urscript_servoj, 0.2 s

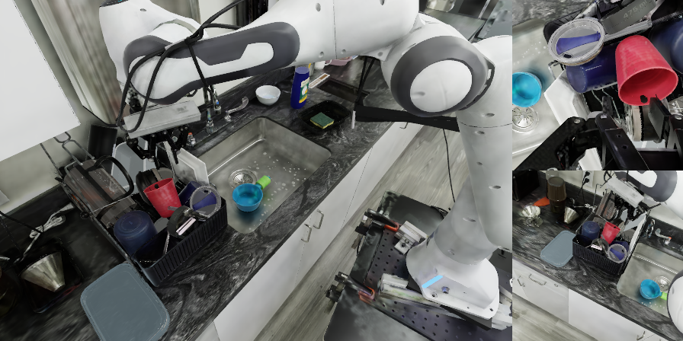R joints 10 34 14 -71 -4 103 51, 671 251 297, -4 5 -100, 51 86 3, 36. Camera 219 557 784, 37 -59 -72, -84 -54 0
servoj([0.1686, 0.5919, 0.2385, -1.2435, -0.0640, 1.8011, 0.8862])
rq_move(144)

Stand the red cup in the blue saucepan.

servoj([0.1655, 0.5849, 0.2382, -1.2601, -0.0611, 1.8113, 0.8820])
rq_move(145)
